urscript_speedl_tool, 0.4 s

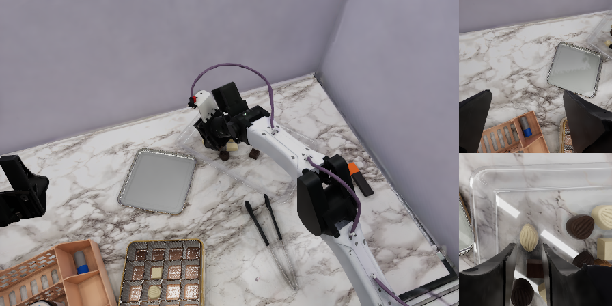R -60 734 502, -60 71 37, 56 3 83, 29. L -350 430 208, -13 42 90, 99 -1 15, 87. Camera 765, 0 85 53, 100 0 0

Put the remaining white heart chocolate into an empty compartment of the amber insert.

speedl(in_tool([-0.001, -0.001, 0.002, 0.00, 0.01, -0.01]), a=5) # right
rq_move(171) # right
speedl(in_tool([0.000, 0.000, 0.000, 0.00, 0.00, 0.00]), a=5) # left
rq_move(0) # left
